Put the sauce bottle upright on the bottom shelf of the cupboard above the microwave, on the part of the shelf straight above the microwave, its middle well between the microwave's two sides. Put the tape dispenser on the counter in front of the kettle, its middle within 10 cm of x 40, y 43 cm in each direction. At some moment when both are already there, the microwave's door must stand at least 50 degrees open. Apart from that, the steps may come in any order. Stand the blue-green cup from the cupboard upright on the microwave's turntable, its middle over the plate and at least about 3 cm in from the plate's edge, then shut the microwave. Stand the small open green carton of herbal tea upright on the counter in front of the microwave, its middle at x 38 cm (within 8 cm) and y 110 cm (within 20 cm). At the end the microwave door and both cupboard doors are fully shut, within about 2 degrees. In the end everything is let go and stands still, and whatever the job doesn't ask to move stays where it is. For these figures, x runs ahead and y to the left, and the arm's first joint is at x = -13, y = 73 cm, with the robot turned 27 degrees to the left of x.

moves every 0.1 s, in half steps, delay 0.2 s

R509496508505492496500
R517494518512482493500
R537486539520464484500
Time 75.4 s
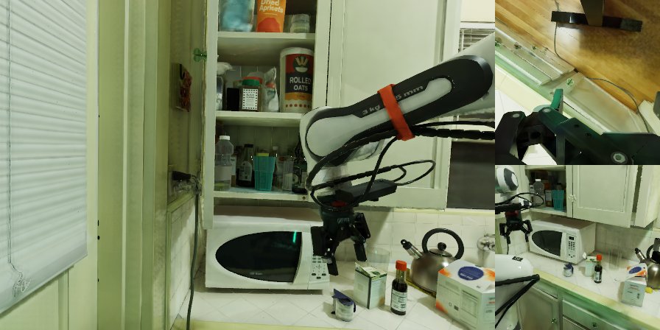C503 R555564386523597488415514449089e611476301

R551478553529448478500
R565470565532434471500
R574464569532426463500
R583458570528424458500
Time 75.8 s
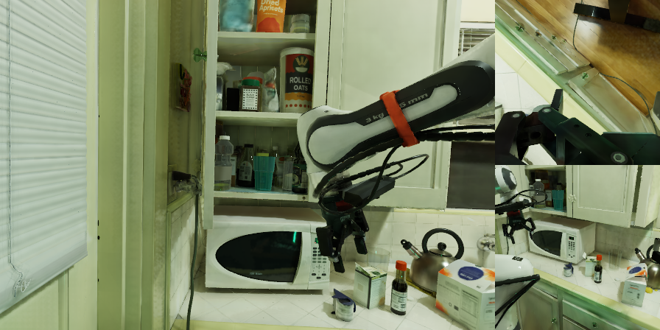C503 R560562392532595500426525438089e612476300

R588458570524422456500
R589456572518422452460
R592456571514422450460
R594456572508424448460
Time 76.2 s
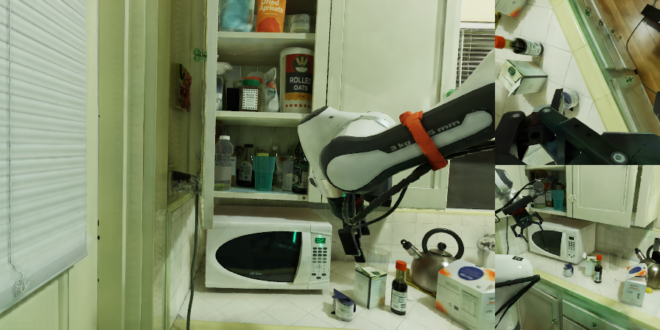C503 R571557404547584526461546420087e615478295

R595456573503426445460
R596454576500430442460
R596454576498432441460
R595456578494434441460
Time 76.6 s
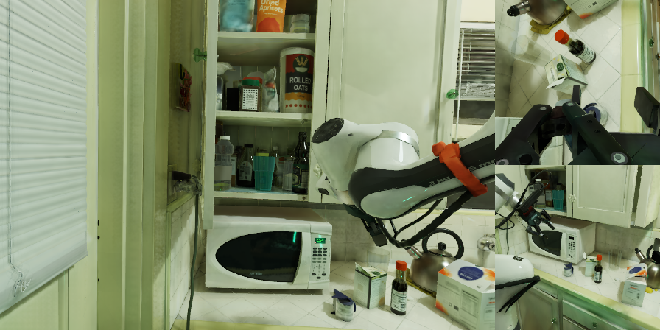C503 R586550417556566551513554417049e619481289

R594458579491436438460
R592458583489438437469
R588460585487440436478
R582464593486442438487
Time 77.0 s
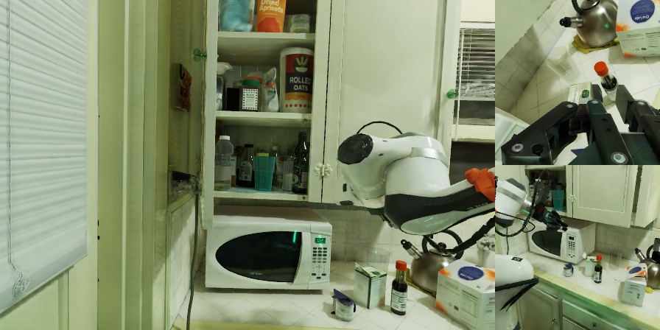C503 R599544429556551565550542424017e622483286

R578466600486446438500
R567474602485454447500
R557480605487464455500
R541486609489476469500
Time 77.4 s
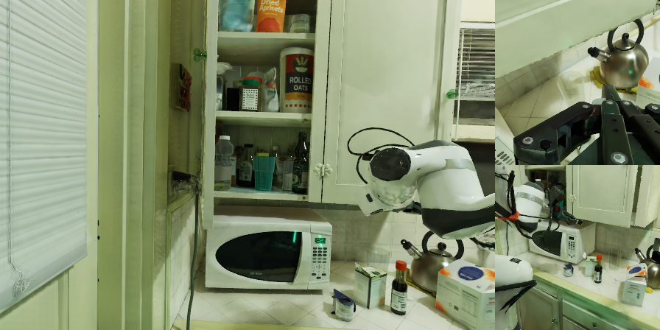C503 R613538444549537579581514443000e621482288

R528490610493486481500
R516496602494492491500
R512498594496496495500
R508496582
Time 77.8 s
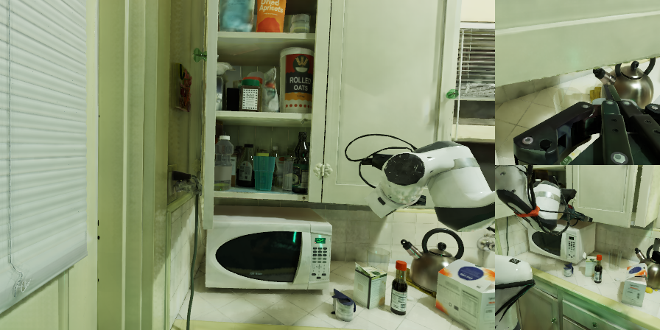C503 R618537456546534582587501451000e619478298

R506496571
R501494563
R501494560
R499494559504496505500
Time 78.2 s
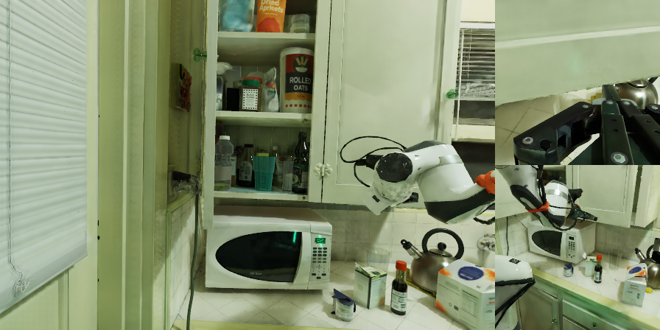C503 R620537465547535581587498451000e616475308

R499494559504496505500
R498494561504498505500
R498494564
R497494558
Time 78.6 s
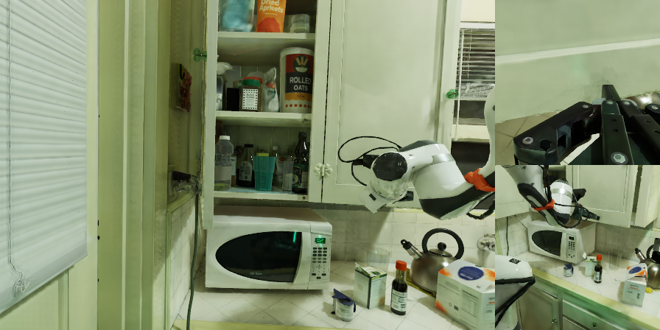C503 R620537471547535581587498451000e614474314

R496496553
R496496545
R496494538
R497494534
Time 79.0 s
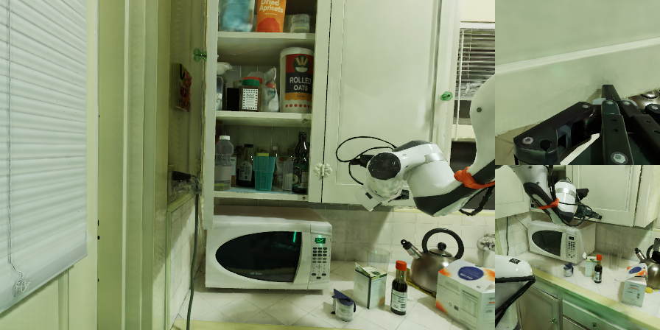C503 R620537476547535581587498451000e612473319

R498492532
R496494531502496504500
R497494529
R498494525
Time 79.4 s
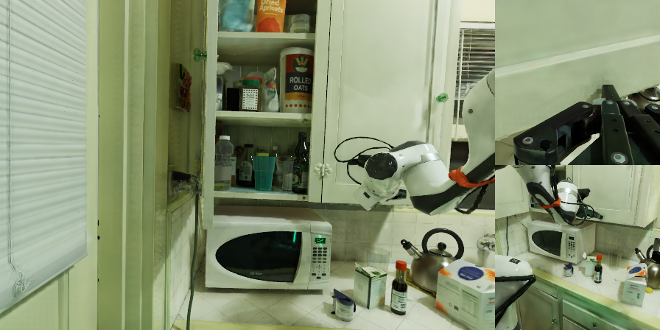C503 R620538479547535581587498451000e611473322

R498492521
R496492517
R497492515
R497492512
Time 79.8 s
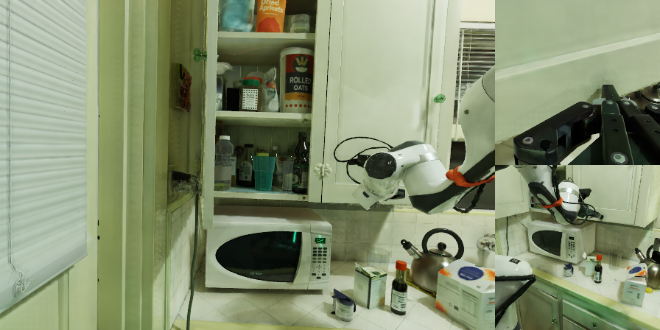C503 R620538481546535581587498451000e611473324

R497494512
R498494511
R499496509
R499496509
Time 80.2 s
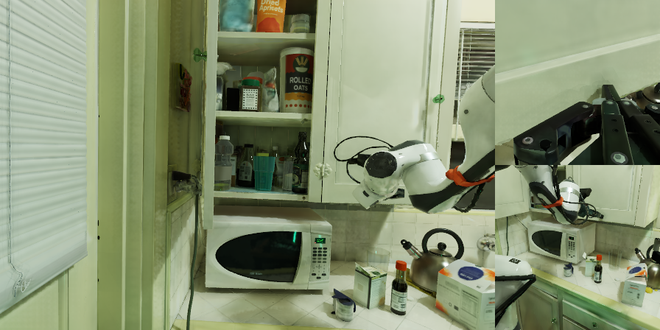C503 R620537482545535582588499452000e611473324

R499496509
R488488489
R476482472
R455486446504496501540
R436490419506494499540
R421518399507492497540
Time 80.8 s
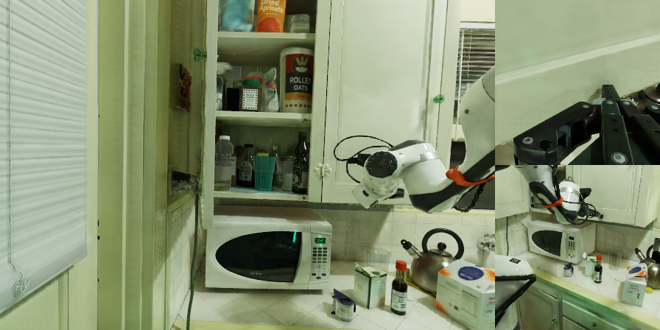C503 R618537482544535583588500453001e611473323

R413540389508488496540
R402568391512484493540
R396584397513480494540
R391594408516478494540
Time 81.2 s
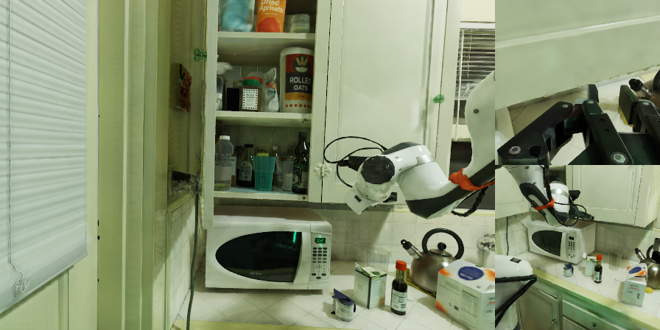C503 R604540473537534586592500460033e612473317

R387598420516478494540
R387600432518476495534
R385604442518474495526
R382610453519474496517
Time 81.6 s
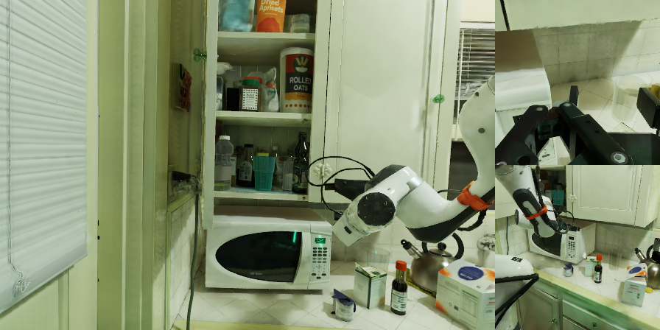C503 R583558460524528593597500475071e611473317

R380614461519474496508
R381614469518474498500
R387610475516474498500
R411590482513480499500
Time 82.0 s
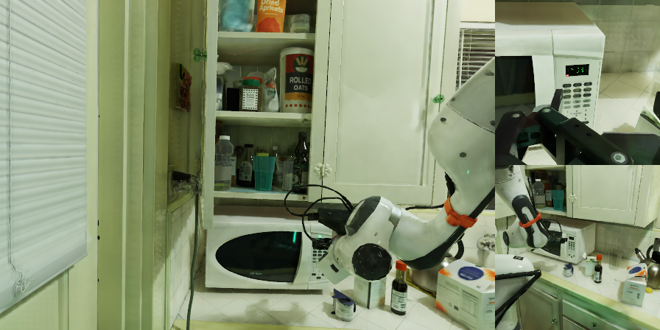C503 R567572454511521597599500488089e605473325

R433568489512484501500
R461536498510492499500
R480510501509496501500
R493494503507498500500
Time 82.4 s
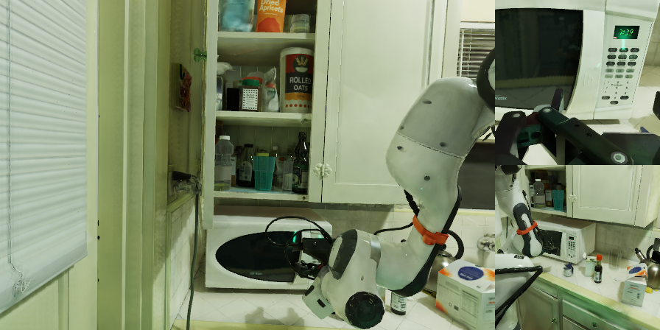C503 R553587450501517598600500499088e594475337

R499486502507500500500
R501484498507500500500
R504486498507500500500
R502490497
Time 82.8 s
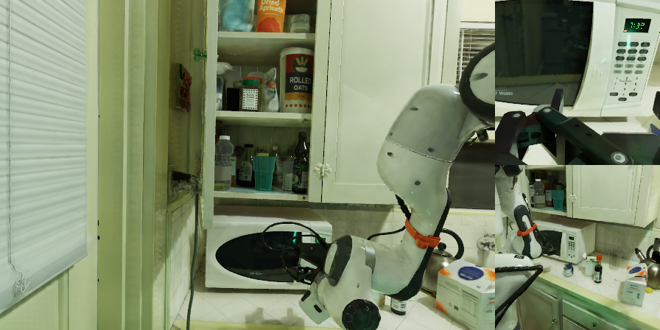C503 R551589451499516599600500501088e592476340

R505494496
R506498494
R508500496
R507500497
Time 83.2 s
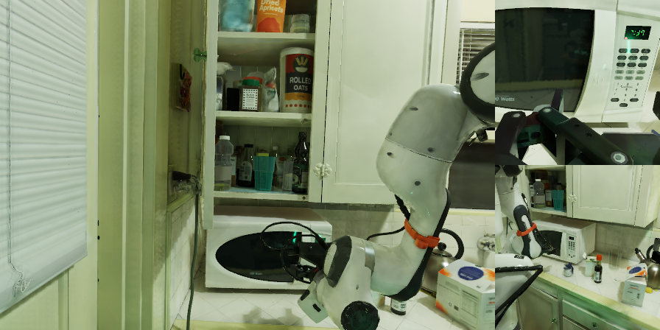C503 R551587451499514599600500501088e591476340

R504498498
hold
hold
hold
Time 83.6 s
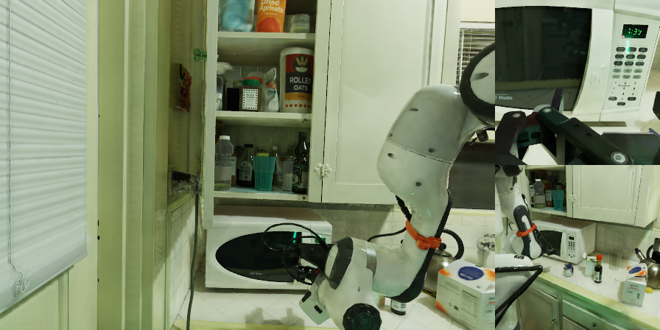C503 R552588451499514599600499501088e592476340

hold
hold
hold
hold
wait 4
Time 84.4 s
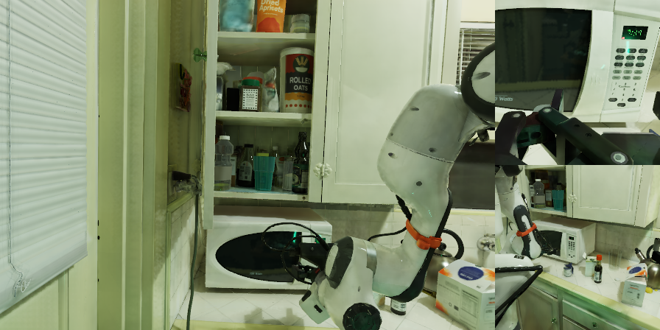C503 R551587451499514599600500501088e592476340

hold
hold
R501510524497498501475
R501516546497496501475
R501530589494494501479
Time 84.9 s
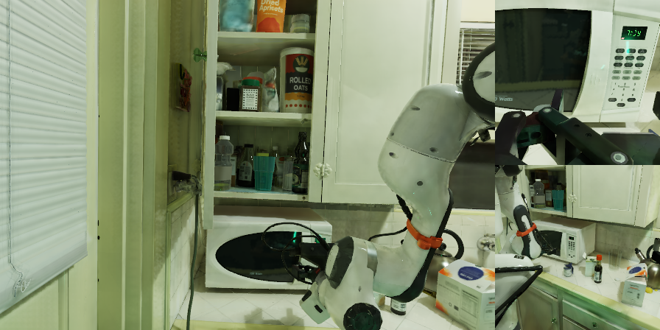C503 R552587451499513599600500501087e592476340

R501548625490494501488
R498558640488496499500
R493562640488498499500
R488560619491500499500
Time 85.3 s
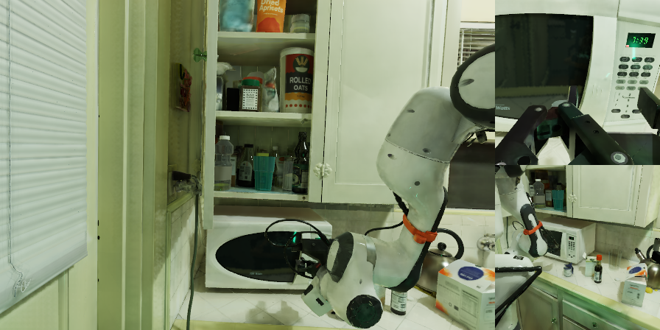C503 R552587460495513599600500505064e591477344

R483554602493500500500
R484550574493500500500
R485544555493498500500
R490536537494498501500
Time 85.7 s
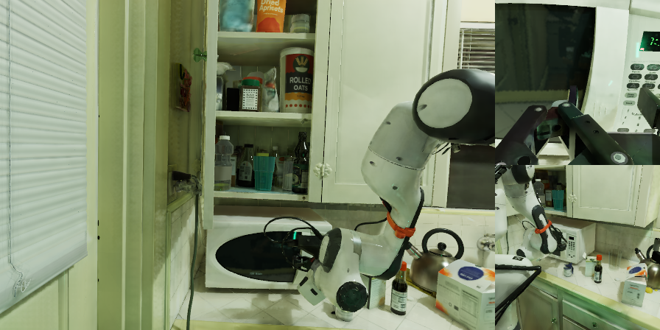C503 R552591476495515599600500505064e587482355

R494530527
R497526519494500501494
R498524518496500499494
R499524516496500499492
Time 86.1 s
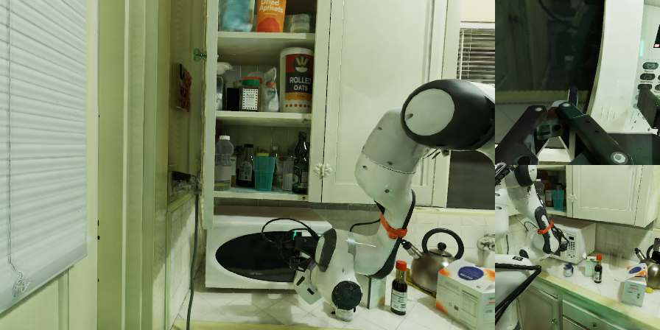C503 R551593478495515599600500505062e586484358

R499524516
R497520512496500499491
R497514508496500499495
R496506499497500501461
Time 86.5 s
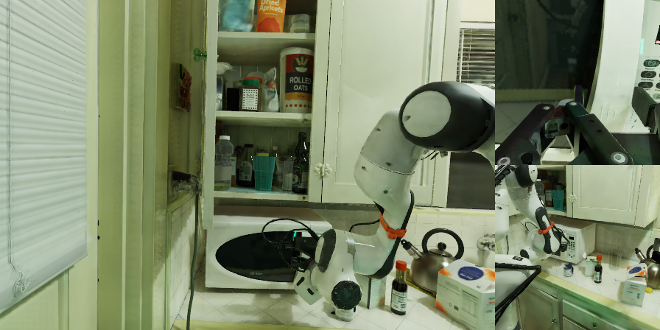C503 R551595479495517598600500505053e585484359

R496500495500500500464
R499496494500500500468
R501496496500500500471
R501496496500500500471
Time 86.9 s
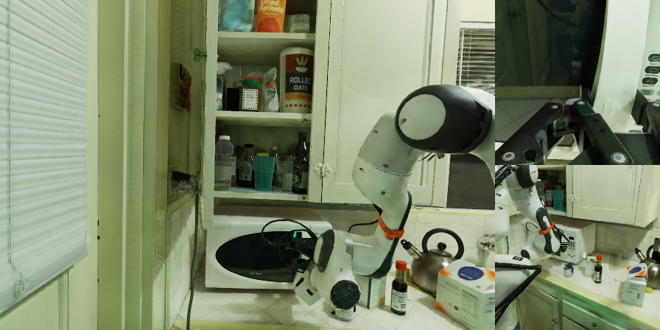C503 R551595480495518598600500505043e585485360

R501496496500500500471
R501496496
R501496496
R501496496
R501496496
R499496483500504500490
R500496471500508500490
R499496451500516500490
R498496431500522500490
R493496402501530498490
R487496379501534498490
R479496359501538496490
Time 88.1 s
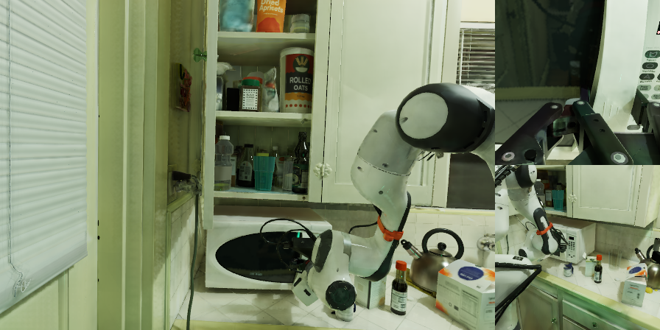C503 R551596477500518598600501500043e584484358

R472496351501540496490
R463496353501540496490
R455496355501538496490
R447496359499538494490
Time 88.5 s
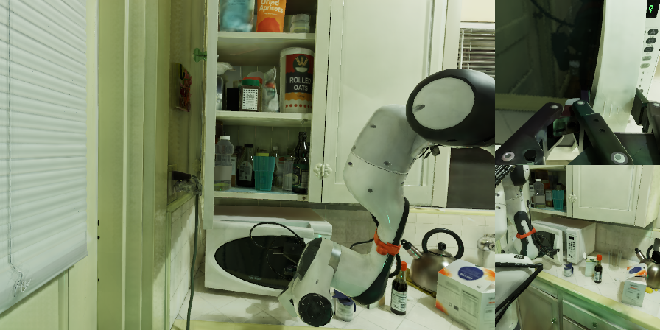C503 R549596460519518596598502480043e581483352

R443496366499536494490
R436496376498536492490
R432496385499538490490
R425496390498538489490
